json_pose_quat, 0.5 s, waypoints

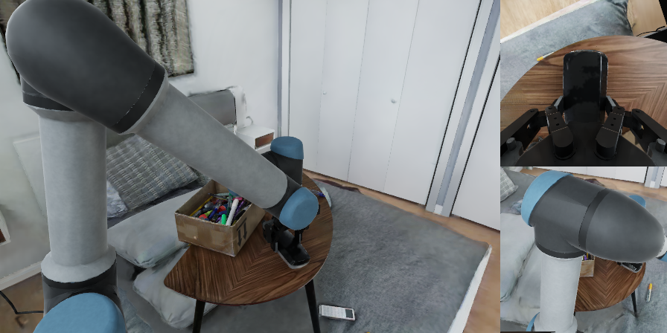R 488 -61 49, -1 0 -100, -87 49 1, 62. Camera -48 -365 599, 71 55 -45, 59 -81 -6
{"arm": {"position": [0.488, -0.061, 0.049], "rotation": [0.003, 0.505, -0.863, -0.002], "gripper": 0.062}}

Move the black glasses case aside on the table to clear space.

{"arm": {"position": [0.405, -0.044, 0.042], "rotation": [0.000, 0.504, -0.864, 0.002], "gripper": 0.023}}
